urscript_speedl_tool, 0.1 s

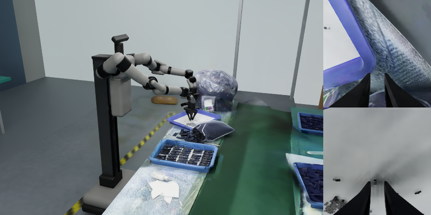R 222 813 1979, 1 100 0, 84 0 55, 18. L 251 761 2188, 0 100 0, -40 0 92, 18. Camera 836, 0 34 94, 100 0 0

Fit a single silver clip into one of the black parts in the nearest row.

speedl(in_tool([0.002, -0.009, 0.011, 0.00, 0.00, 0.00]), a=5) # right
rq_move(205) # right
speedl(in_tool([0.000, 0.000, 0.000, 0.00, 0.00, 0.00]), a=5) # left
rq_move(202) # left
